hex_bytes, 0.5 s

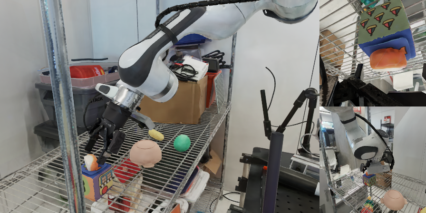R -191 357 616, -48 80 -37, 60 -1 -80, 88. Camera 469, 0 31 95, 100 0 0

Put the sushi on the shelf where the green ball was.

8028088017FC7F980873D
